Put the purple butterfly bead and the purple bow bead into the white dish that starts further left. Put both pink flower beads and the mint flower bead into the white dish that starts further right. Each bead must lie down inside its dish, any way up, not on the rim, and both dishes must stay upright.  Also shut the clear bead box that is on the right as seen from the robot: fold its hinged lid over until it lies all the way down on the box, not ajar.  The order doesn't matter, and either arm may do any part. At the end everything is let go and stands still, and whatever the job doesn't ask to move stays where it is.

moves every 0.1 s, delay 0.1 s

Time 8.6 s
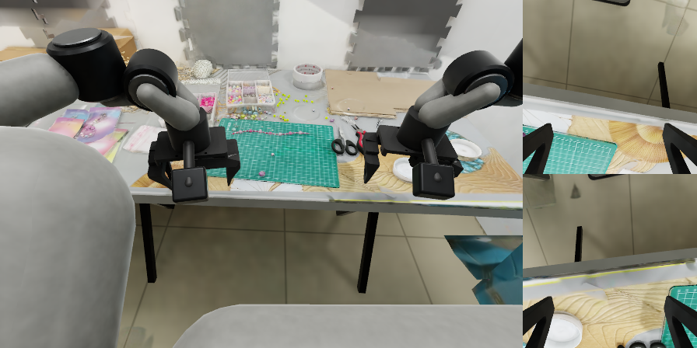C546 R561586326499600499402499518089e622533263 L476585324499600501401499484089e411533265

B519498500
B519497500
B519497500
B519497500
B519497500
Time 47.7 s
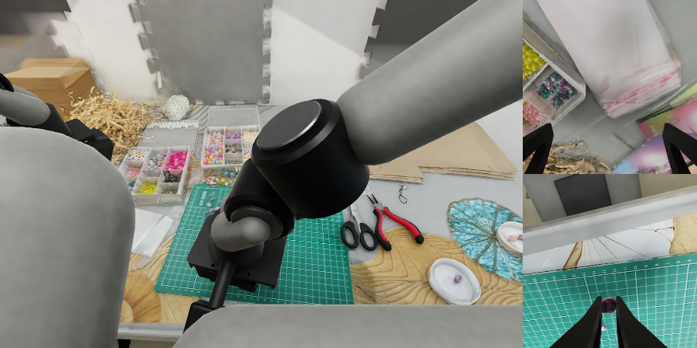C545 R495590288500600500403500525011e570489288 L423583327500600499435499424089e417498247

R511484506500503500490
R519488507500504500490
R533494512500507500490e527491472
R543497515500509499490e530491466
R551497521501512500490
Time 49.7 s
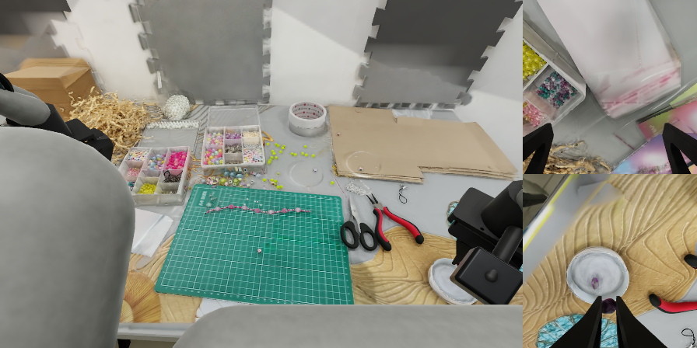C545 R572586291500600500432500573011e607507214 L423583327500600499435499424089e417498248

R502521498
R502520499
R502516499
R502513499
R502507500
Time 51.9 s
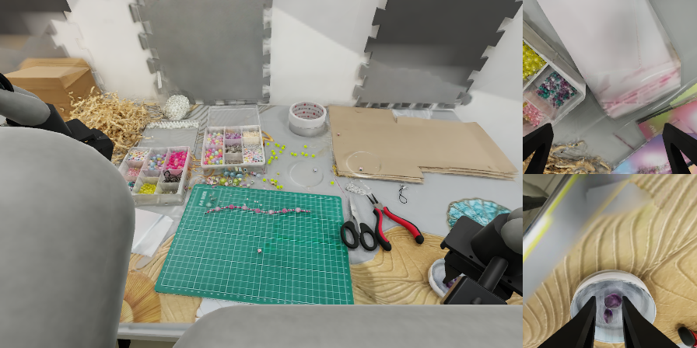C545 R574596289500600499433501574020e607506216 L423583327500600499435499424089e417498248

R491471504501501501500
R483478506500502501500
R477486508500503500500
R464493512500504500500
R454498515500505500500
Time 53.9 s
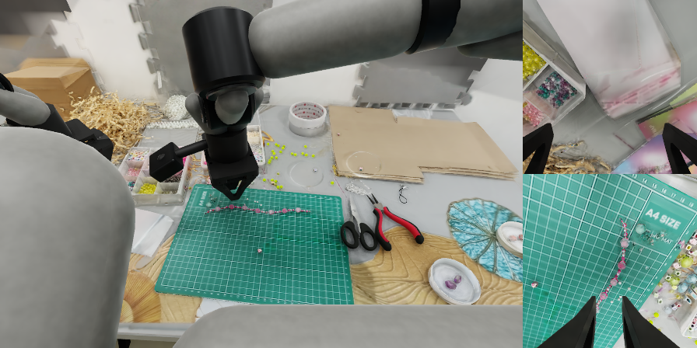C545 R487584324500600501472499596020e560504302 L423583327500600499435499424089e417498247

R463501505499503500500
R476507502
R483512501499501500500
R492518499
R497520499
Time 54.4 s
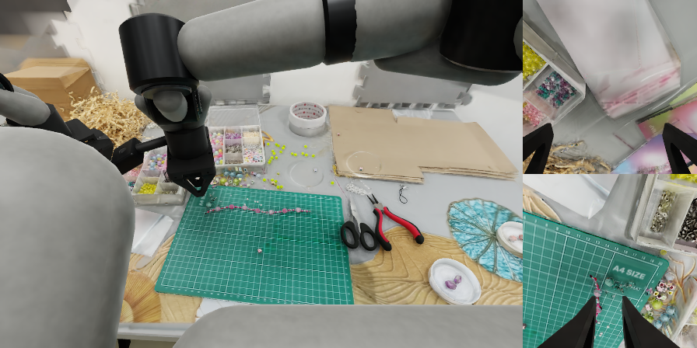C545 R473587327500600499477501597020e546508304 L423583327500600499435499424089e417498247

R500517498
R499511499
R499508500e497500499
R499508500e496499499
R499505499
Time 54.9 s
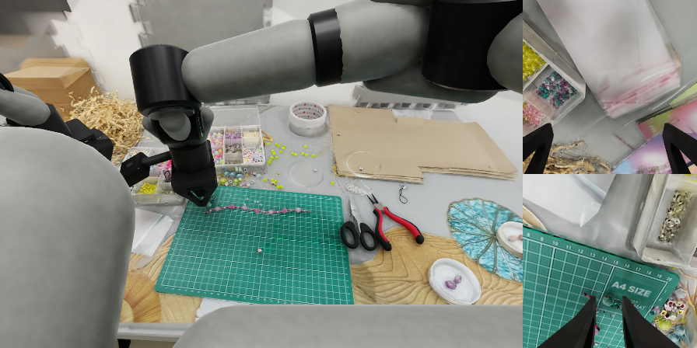C545 R474594327500600499478501597020e545513306 L423583327500600499435499424089e417498247

R496500499
R497500498
R498500498
R498500498
R498500498
R498500499
hold
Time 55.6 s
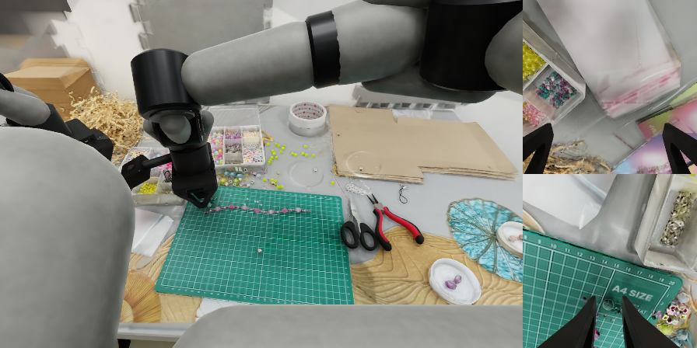C545 R473594327500600499477501597020e544513306 L423583327500600499435499424089e417498247

hold
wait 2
R500503500500500500494
R499505501500500500494
R500507500
R500507500
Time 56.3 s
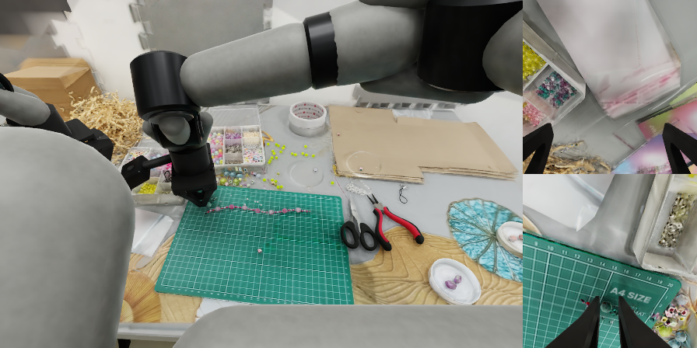C545 R473595328500600500477500597014e544513306 L423583327500600499435499424089e417498247

R501507499
R501505500
R503503500
R505502500
R506501501
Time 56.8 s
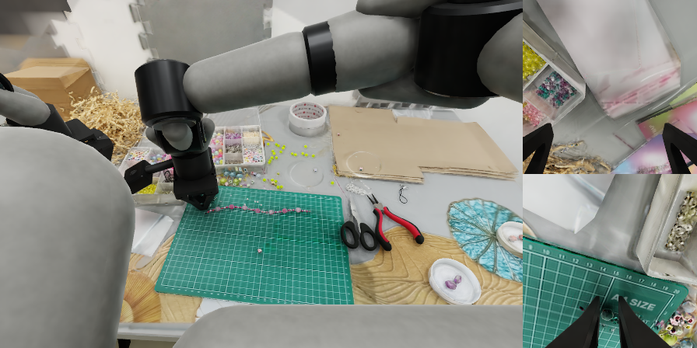C545 R473597328500600499477501597014e544514306 L423583327500600499435499424089e417498247

R507501501
R505501500
R504501500e502495498
R502501500e500495498
R502502498
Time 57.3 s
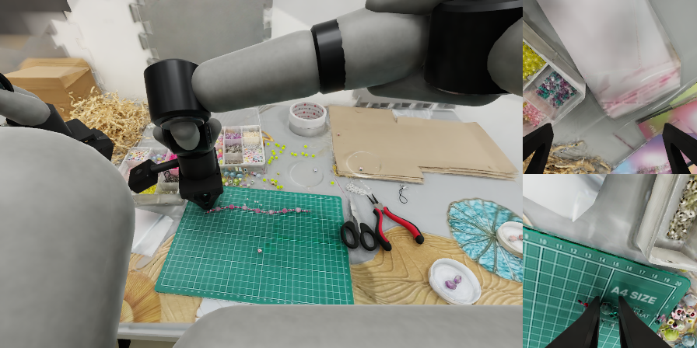C545 R475597328500600500477500597014e545514306 L423583327500600499435499424089e417498247

hold
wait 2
R501501498
R501501498500500500486
R500501498500500500486
R501502500500500500494
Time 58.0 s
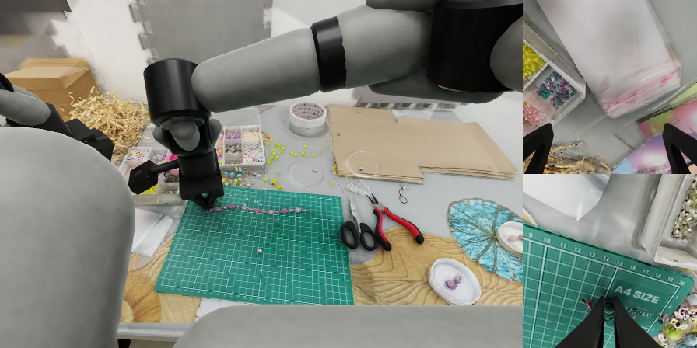C545 R475597327500600499477500597007e545513306 L423583327500600499435499424089e417498247

R501501501500500500494
R501501500500500500494
R501496500
R501491500
R501484501
R499478501
R497479501
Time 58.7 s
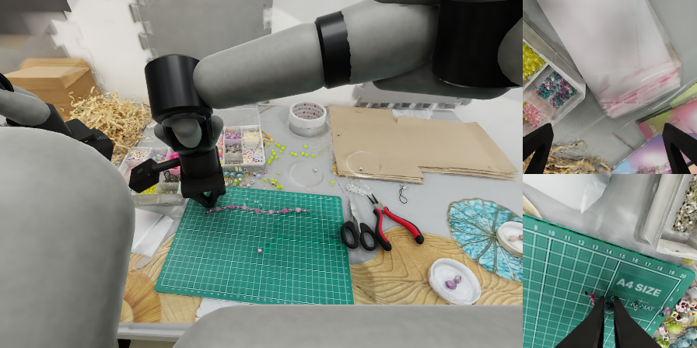C545 R476595327500600499477501597007e546511305 L423583327500600499435499424089e417498247

R498483501
R499490499
R499493500
R499496499
R499496500
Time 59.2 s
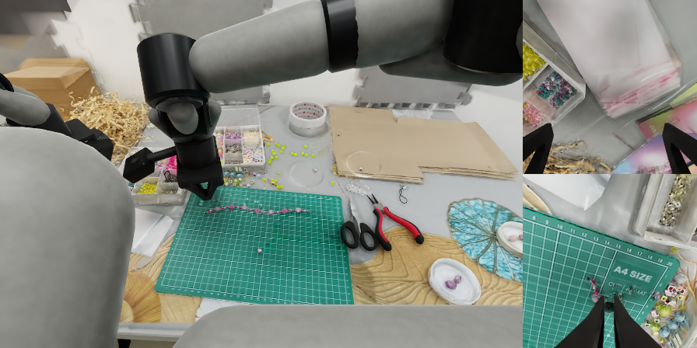C545 R476591327500600499477501597007e546508304 L423583327500600499435499424089e417498247

R498496500
R498496500
R499497500
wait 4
R501492499
R503485499
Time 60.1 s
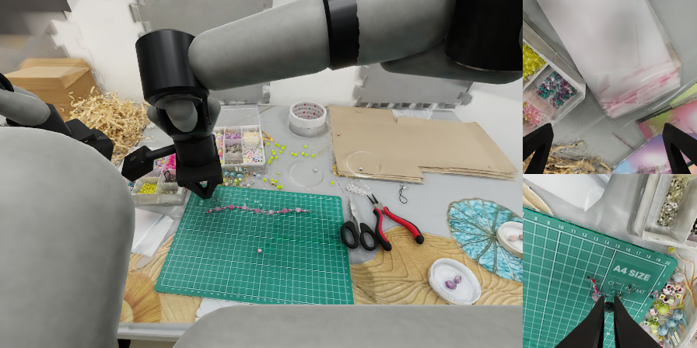C545 R476590327500600499477501597007e546508304 L423583327500600499435499424089e417498247

R512486500
R521491499
R535496497500500500494
R545499497501499500494
R556502496
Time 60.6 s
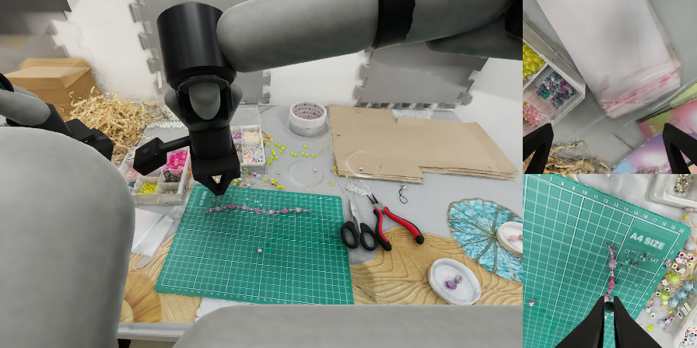C545 R485584325500600498475501597007e557502301 L423583327500600499435499424089e417498247

R560501496501499500494
R561500496
R561499497502499500494
R561499495
R561498495501499500494
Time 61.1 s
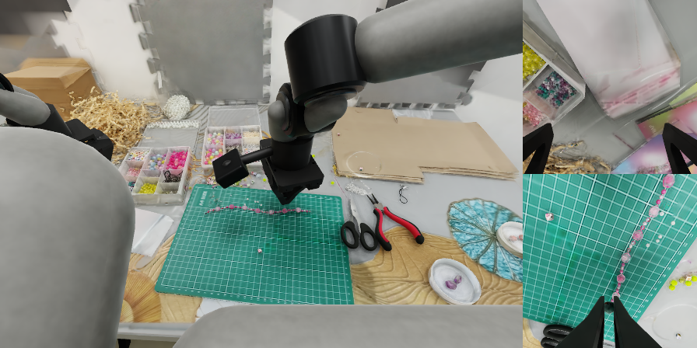C545 R514585320500600499473501596007e581496289 L423583327500600499435499424089e417498247

R561498495501499500494e544494451
R561499495501499500494e540497447
R561500493
R562499493501499500494
R560497493
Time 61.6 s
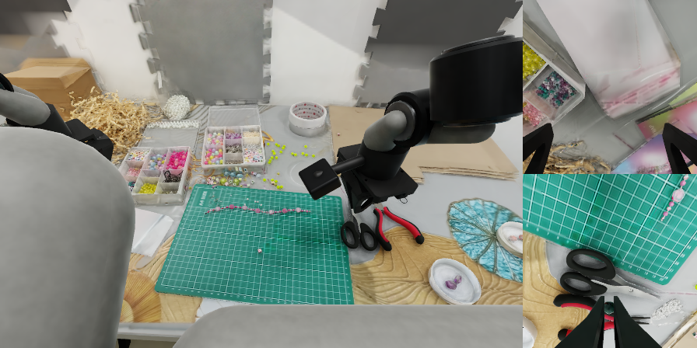C545 R544585316500600499470501595007e600493264 L423583327500600499435499424089e417498247

R560498493501499500494
R561499493
R564499494501500500494
R562500492501499500494
R562500492
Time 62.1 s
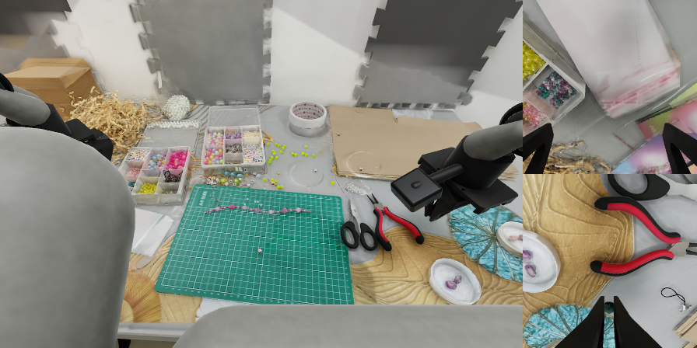C545 R570585313499600499466501594007e607496239 L423583327500600499435499424089e417498247

R562501491500500500494
R562501491500499500494
R558502490
R554503489499499499494
R542505491
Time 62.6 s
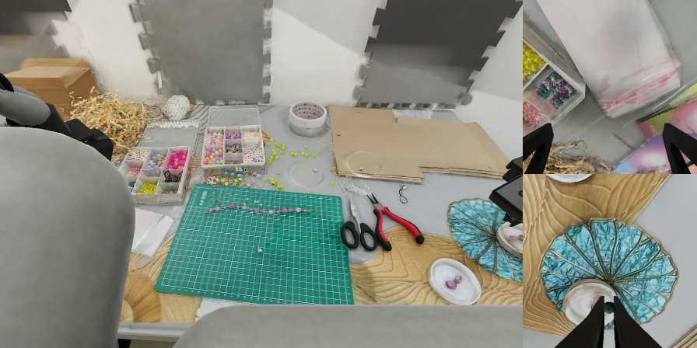C545 R600584310499600501464499593007e608501225 L423583327500600499435499424089e417498248

R532507494
R518515497
R509522498
R504524498
R502524497
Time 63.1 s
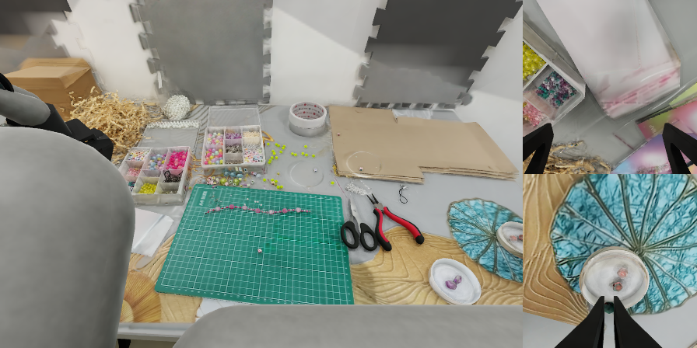C545 R613589307499600501463499593007e609501226 L423583327500600499435499424089e417498248

R502519498
R503515498
R503509499
R503505499
R502504499
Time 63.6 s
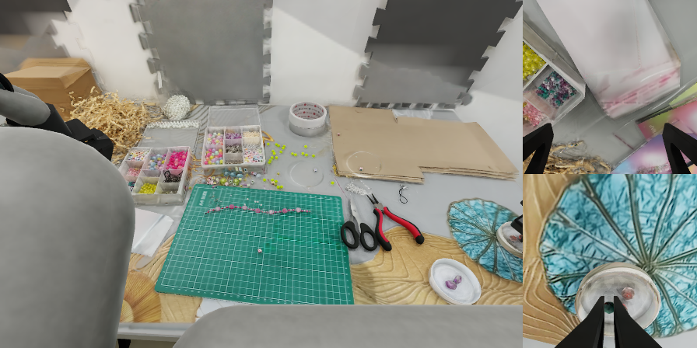C545 R613595307499600500463500593007e609501230 L423583327500600499435499424089e417498248

R502503499
R502503498
R502502499
R501502499
hold
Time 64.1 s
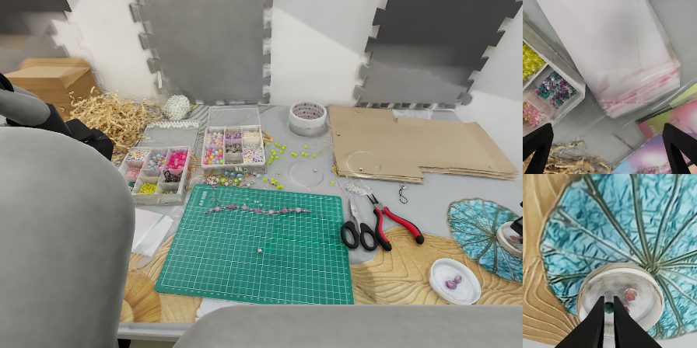C545 R614596307499600500463500593007e610501230 L423583327500600499435499424089e417498248

hold
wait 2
R500500500500499500514
R500500500500499500511
R500500500500500500509
hold
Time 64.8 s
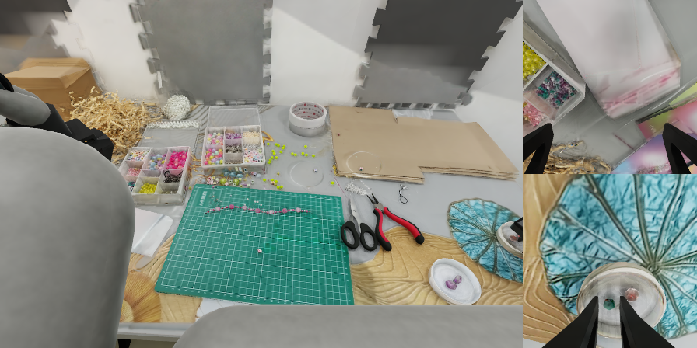C545 R614596307500600500463500593017e609501230 L423583327500600499435499424089e417498248

hold
hold
R500490500
R500480500
R496472502
R491469506502499501500
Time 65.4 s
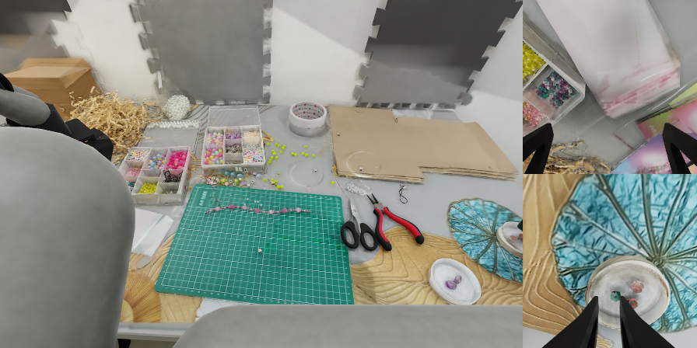C545 R615593306501600498463502593017e609501228 L423583327500600499435499424089e417498248

R480477509501497501500
R474486510
R459493515500496501500
R450495520501495500500
R443496522501493500500
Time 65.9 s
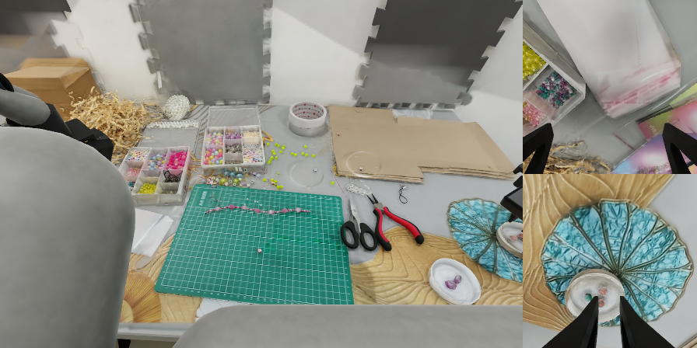C545 R602586311500600499459501591017e609500229 L423583327500600499435499424089e417498248

R441497522501493500500
R441497524500494500500
R440499522499494501500e501497542
R440500522500494501484e499500546
R442505518499494501484
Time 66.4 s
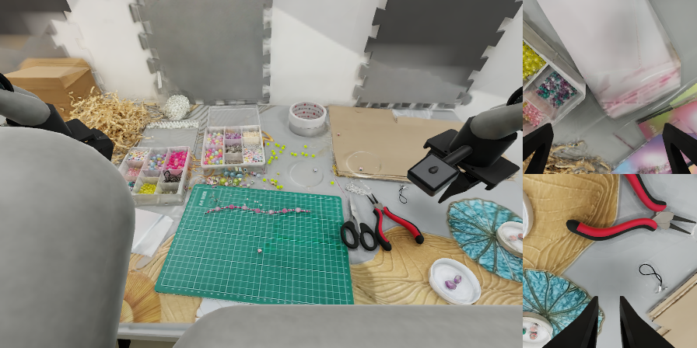C545 R573583323500600501450499587011e607496247 L423583327500600499435499424089e417498247

R445507519498495500495
R443503526500494500500
R453504524500495500500
R462506518499497501500
R476512511e493513528
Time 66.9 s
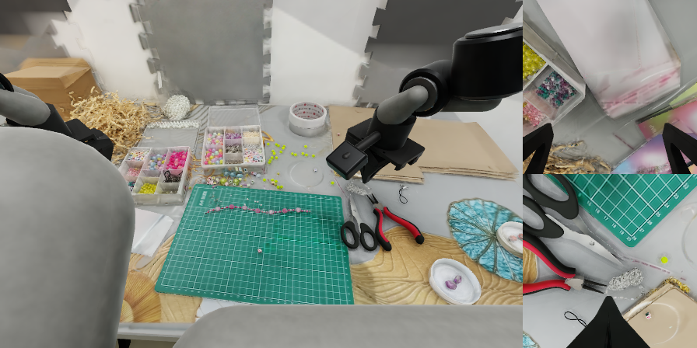C545 R548586333500600500443500582000e602497270 L423583327500600499435499424089e417498247

R484516508e497514522
R493524502
R496525500
R501520501
R501514501
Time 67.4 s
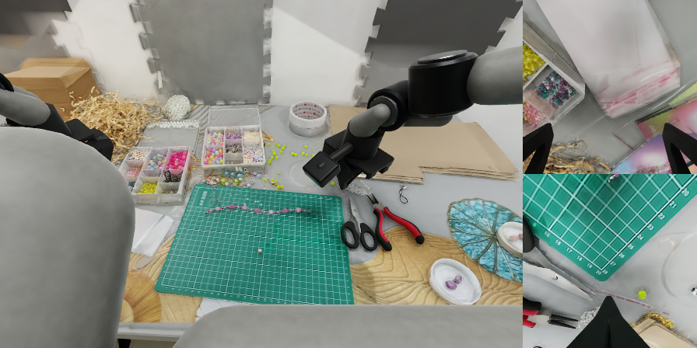C545 R542595336499600499442500582000e600503279 L423583327500600499435499424089e417498247

R502508502
R505506502
R508503504
R509501506
R511501509
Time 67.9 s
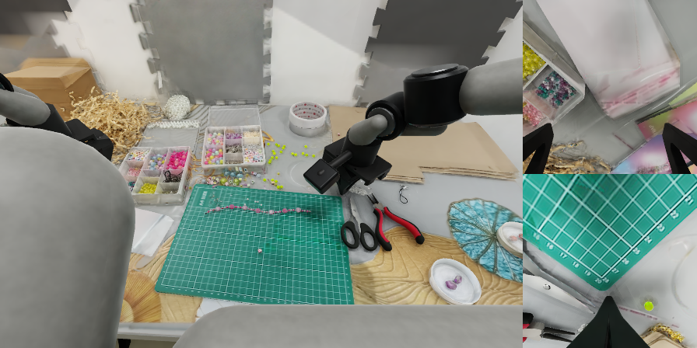C545 R543598336498600499442500581000e600504280 L423583327500600499435499424089e417498247

R513501511
R514500512
R513500510
R508495506
R502489501
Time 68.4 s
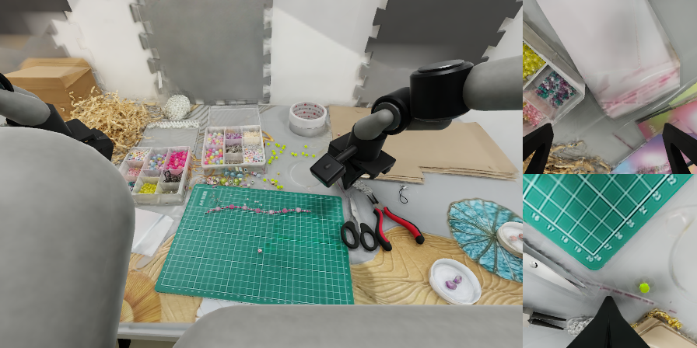C545 R546598340498600500442499581000e600505280 L423583327500600499435499424089e417498247

R497480500
R494472503
R494474504
R496480502
R498490499
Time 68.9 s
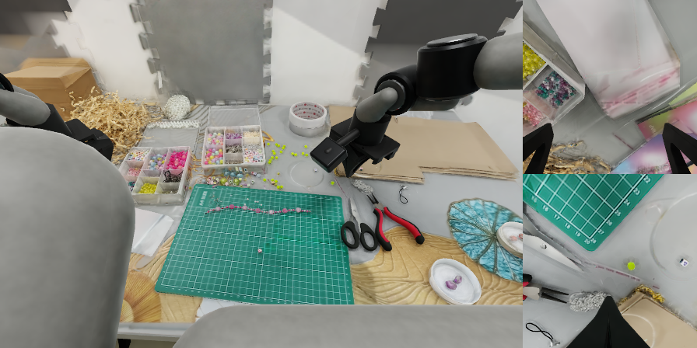C545 R545590341499600500442499582000e600502278 L423583327500600499435499424089e417498247

R499495499e503502499
R500497500e504503499
R501498500
R502500499
R502499499
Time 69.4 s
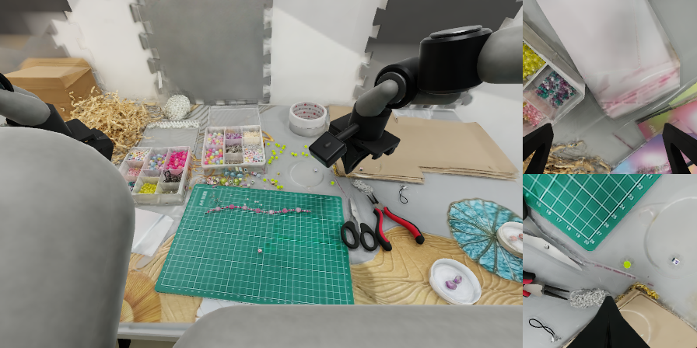C545 R544588341498600500442499582000e600502278 L423583327500600499435499424089e417498247

hold
hold
hold
hold
R498494502501498499520 L505500507501502500460
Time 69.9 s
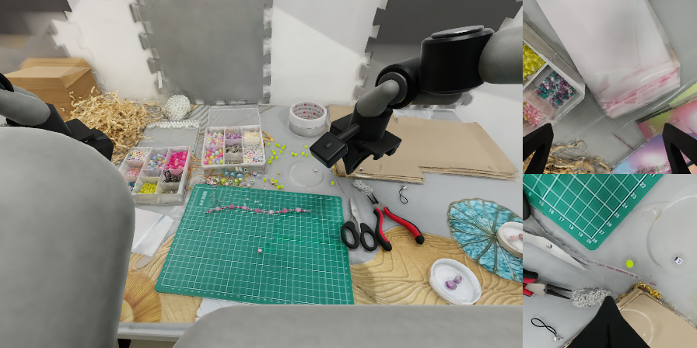C545 R544588341499600499443500582000e600502278 L423583327500600499435499424089e417498247

R496489503501497499520 L509500515502505501460
R487490508503492499516 L517501528504509502460
R480493513505487498500 L522505535504511502467
R468497519508480497500 L528507543505513502483
R461498525510475496500 L531507547506514502495
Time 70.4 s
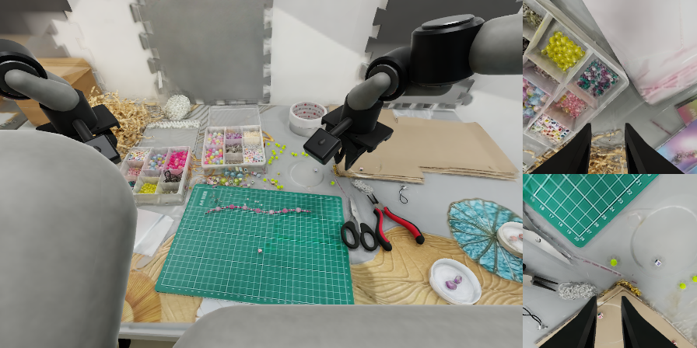C545 R540585344502600505433498574019e598502281 L430582339496600506425501434023e413509255

R452498529511470495500 L534508547506515501500
R448500530511468495500 L535508547505516501500
R447500530512468495500e473517531 L535506549505516501500
R447500529512468495500e472518529 L538502551507516501500
R452502525510471495500 L538498552508516501500e531517548
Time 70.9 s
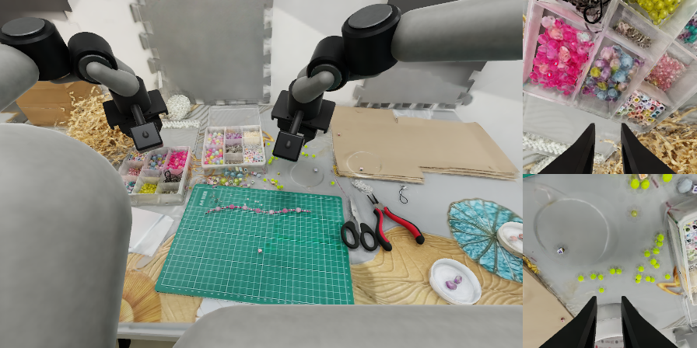C545 R521583358504596526406495535019e587505293 L441585360494599515412502453020e413538273

R457502522509475496500 L537499550507516502500e535504546
R465501516507481498500 L536496552508516502500
R474502510504486499500 L539494553508516501500
R486509504501492499500 L539498547506515500500
R492514502500496500500 L537499542505514500500e551493537
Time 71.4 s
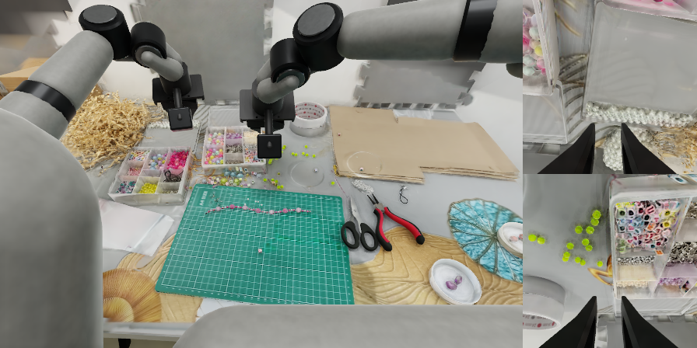C545 R503584369498591542400500495019e575511302 L457587388493595529402499480020e433544297

R495515499 L529500536504511499500e547489530
R497513498 L521502531503507499500
R499508499e502508502 L513506524501503499500
R499504500e502506502 L512510520500503499500
R499502499 L511507512e529470509
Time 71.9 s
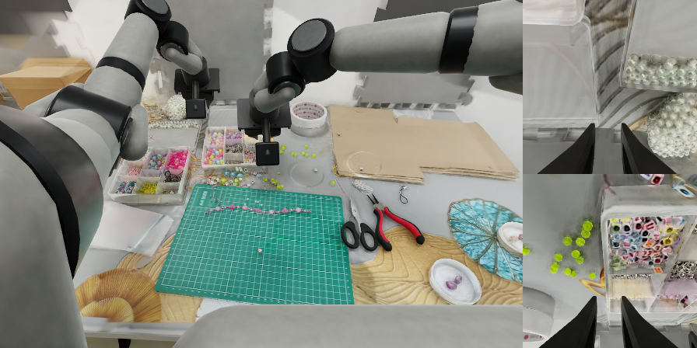C545 R501588370497591541400500493019e574514304 L463591403496594534400499491020e454540310

L508501508e516479504
L505498504
L502499501
L502499500
hold
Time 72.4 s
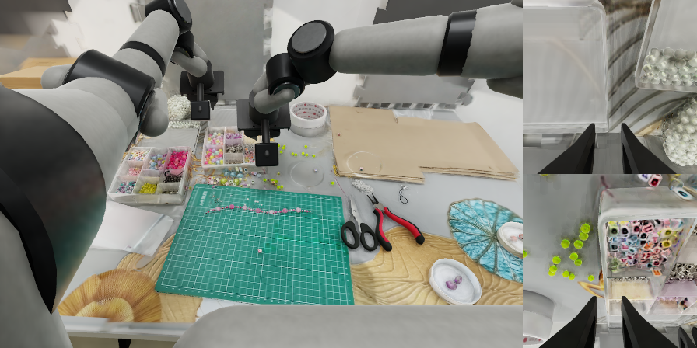C545 R501589370496591541400499493019e574515304 L466592406497594534400500493020e461533312

L499499501
hold
hold
L498499501
hold
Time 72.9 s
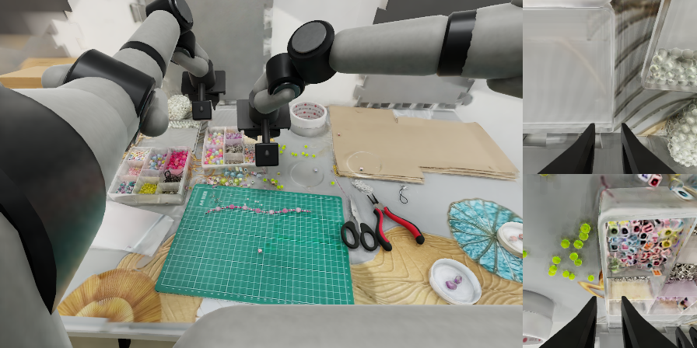C545 R501589370496591541400499493019e574515304 L466592406498594534400500493020e461533312

hold
hold
hold
R500502500502500500500 L501503500
R501505500504500500500 L501506500
R502508501505501500500 L502510499
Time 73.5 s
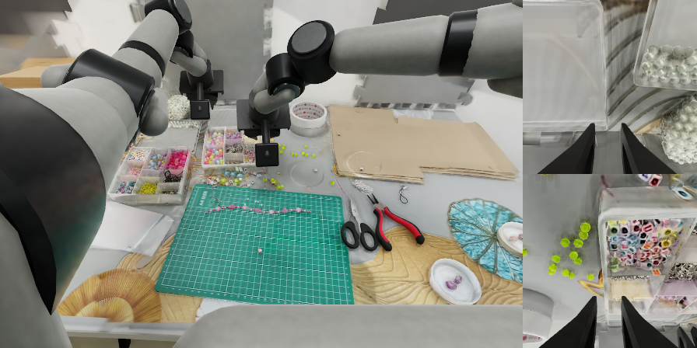C545 R501588370496590543400500492019e575515304 L465592406496594535400499493020e461533312

R503511500506501500500 L504512500
R501510500506500501500 L502514499e503503501
R500510499504500501500 L501512499e503501501
R501507501503500501500 L503509499
R501506500 L502504501
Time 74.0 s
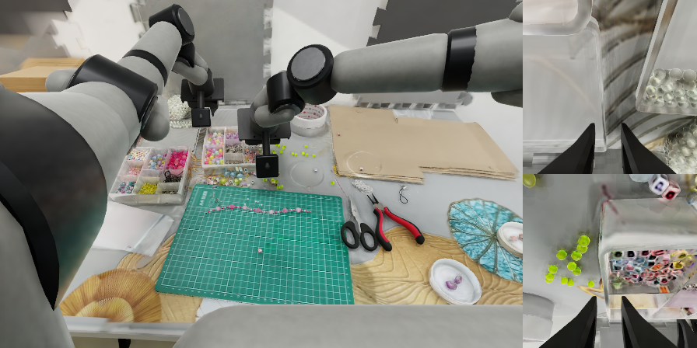C545 R501592370496586551400500492019e576516303 L465597406497594534400499492020e462534312

R501504499501500500491 L503503500500500499491
R501503500501501500491 L504502500500500499491
R501502499500501500489 L502502499499500500487
R501502500500500500492 L500502499499500500490
R501503499 L502502499499501500494
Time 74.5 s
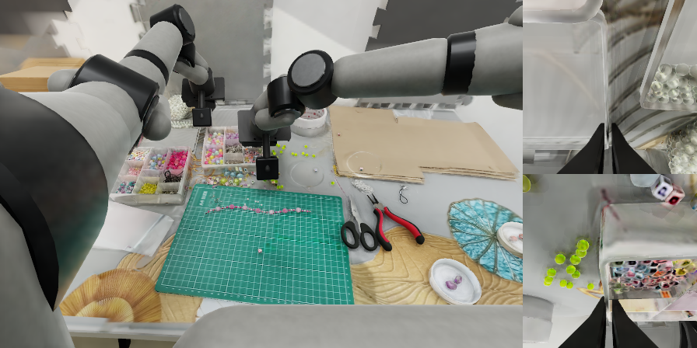C545 R501592370496585552400500492003e577516303 L465597407497594535400500492003e462534312

R501502499 L502503498
R502502500 L502502498
R501502500 L501502498
R501502500 L500502499
R501502499 L501502499
